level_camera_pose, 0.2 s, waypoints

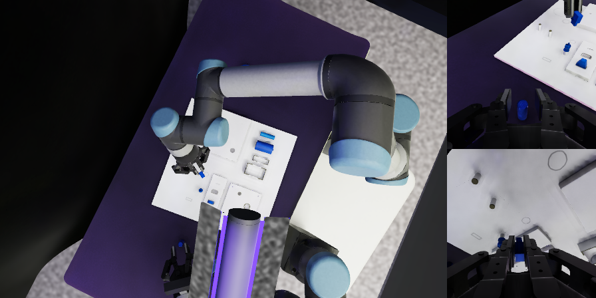R -80 1259 39, 25 88 -40, 83 2 55, 11. L -133 1258 -216, -20 62 76, 97 0 25, 30. Camera 1343, 0 100 8, 100 0 0
R480815260525588460583502555011 L467814196480562576597500525030

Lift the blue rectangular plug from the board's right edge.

R483812250519586452592502540000 L467814196481562576597499525030
